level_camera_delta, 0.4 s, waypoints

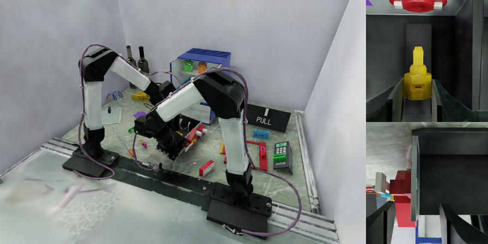R -17 562 642, 26 87 42, -83 -1 55, 36. L -33 578 744, 63 64 -44, -55 -2 -83, 22. Camera 627, 0 58 82, 100 0 0

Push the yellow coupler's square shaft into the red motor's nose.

R506509506499501498501 L500500500500500500478
